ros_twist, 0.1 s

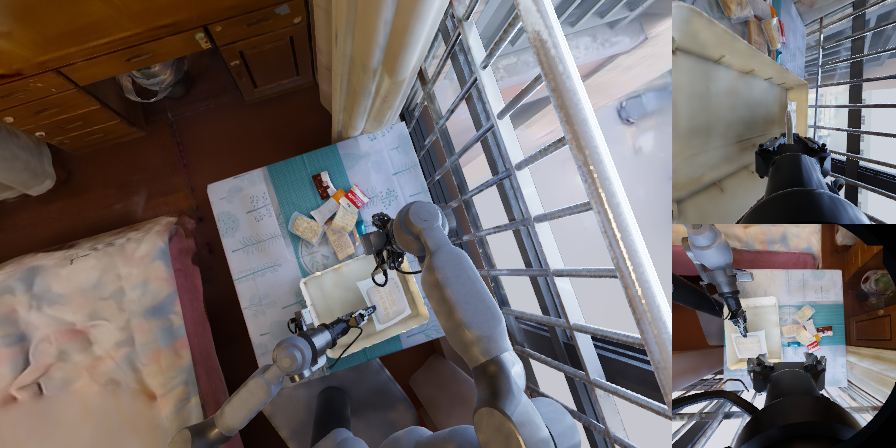R 382 -456 295, 4 13 -99, 94 -34 0, 88. L 244 -354 97, -18 -81 -56, -12 -54 83, 13. Camera 413 -333 1361, 7 -6 -100, -62 -79 1

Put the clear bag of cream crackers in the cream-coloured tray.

right_twist: {linear: {x: 0.000, y: 0.000, z: 0.000}, angular: {x: 0.00, y: 0.00, z: 0.00}}
right_gripper: {position: 0.088}
left_twist: {linear: {x: -0.020, y: -0.021, z: -0.040}, angular: {x: -0.04, y: 0.05, z: -0.01}}
left_gripper: {position: 0.009}
